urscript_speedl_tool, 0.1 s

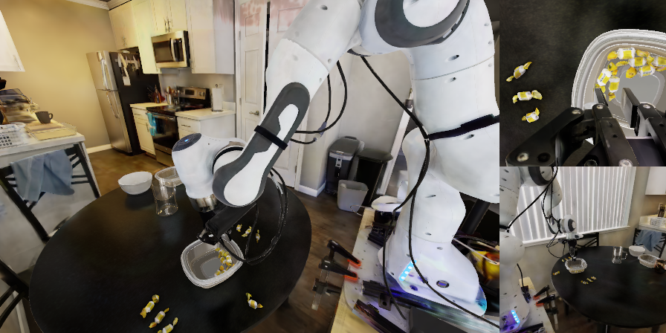R -76 461 475, 16 97 17, -67 24 -70, 22. Camera 578, 0 41 91, 100 0 0

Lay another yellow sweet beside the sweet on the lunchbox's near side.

speedl(in_tool([-0.104, 0.007, 0.087, 0.07, 0.01, 0.06]), a=5)
rq_move(190)
